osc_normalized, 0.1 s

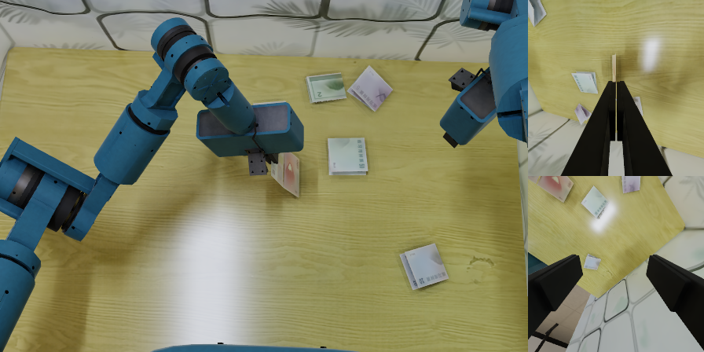R 438 -279 287, -1 1 -100, 70 -71 -1, 68. L 426 5 140, -1 -29 -96, -1 96 -29, 1. Camera 66 5 1229, 28 1 -96, 4 -100 0

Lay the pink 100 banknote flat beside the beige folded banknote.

[0.000, 0.000, 0.000, 0.000, 0.000, 0.000, -0.92, 0.004, 0.015, -0.019, 0.000, -0.002, -0.004, 1.00]
